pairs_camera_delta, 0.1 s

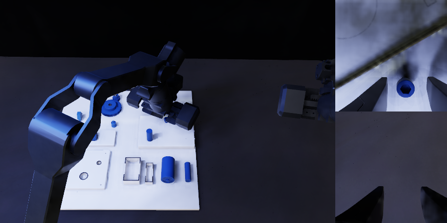R 316 -13 660, 13 -6 99, 98 13 -12, 27. L -3 17 863, 15 44 89, 87 36 -33, 29. Camera 705, 0 -65 -76

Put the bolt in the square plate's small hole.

R: position x=+0 y=+0 z=+0 grip=+1 | L: position x=+0 y=+1 z=+3 rotation rx=-0.1 ry=+0.1 rz=-0.1 grip=-1
